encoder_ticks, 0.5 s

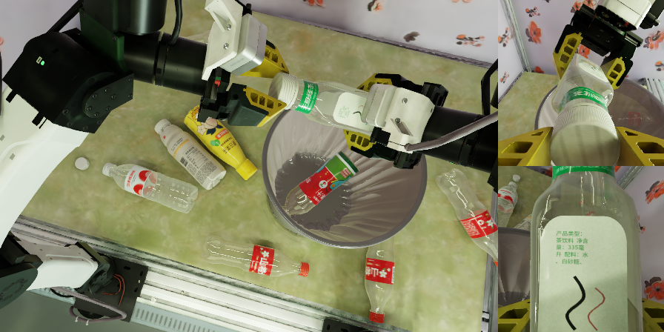R joints 14 95 114 -68 -44 -70, 345 -99 375, 29 79 -54, 89 -2 45, 47. L joints -25 94 108 -42 54 22, 324 12 420, 14 -95 -28, -99 -15 2, 39. Camera 135 0 773, 24 6 -97, 26 -97 1
2211,3130,3350,1279,1552,1247,47,1764,3119,3281,1570,2665,2304,39

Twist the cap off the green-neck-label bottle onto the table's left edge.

2211,3130,3349,1282,1558,1241,24,1770,3119,3282,1559,2688,1439,21
